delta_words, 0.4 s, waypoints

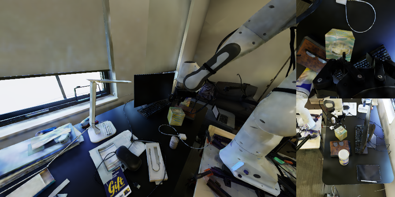R 250 368 648, -2 99 15, -99 0 -13, 62. Camera 576, 4 45 89, 100 -8 0

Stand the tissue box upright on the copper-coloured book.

R right 3 down 92 away 37 tipaway 1 cw 8 close 1
